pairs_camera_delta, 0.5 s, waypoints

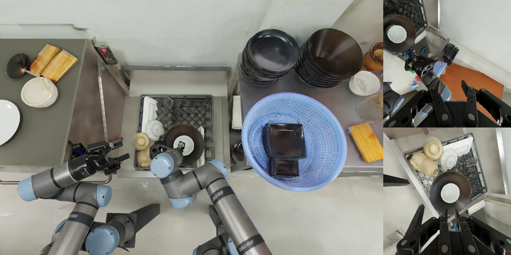R -56 124 940, 14 -1 99, 41 -91 -7, 22. L -238 80 683, 90 -38 21, -15 -73 -67, 61. Camera 1268, -1 -29 -96

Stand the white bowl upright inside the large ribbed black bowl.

done
